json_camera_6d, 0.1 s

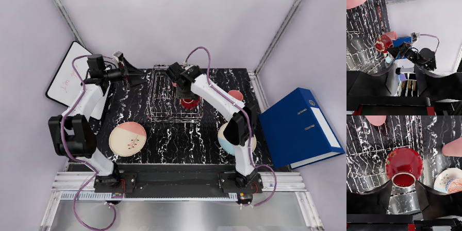R 77 -98 823, 20 -6 98, 97 12 -19, 60. L -140 -177 729, 91 -27 31, 17 -44 -88, 48. Camera 854, -1 -51 -86
{"right": {"position": [0.077, -0.098, 0.823], "rotation": [0.101, -0.991, -0.086, 0.974, 0.116, -0.194], "gripper": 0.060}, "left": {"position": [-0.140, -0.177, 0.729], "rotation": [-0.371, -0.859, 0.353, 0.169, -0.436, -0.884], "gripper": 0.048}}

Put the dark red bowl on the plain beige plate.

{"right": {"position": [0.081, -0.115, 0.793], "rotation": [0.148, -0.986, -0.083, 0.983, 0.155, -0.096], "gripper": 0.018}, "left": {"position": [-0.134, -0.172, 0.734], "rotation": [-0.371, -0.857, 0.357, 0.170, -0.440, -0.882], "gripper": 0.048}}
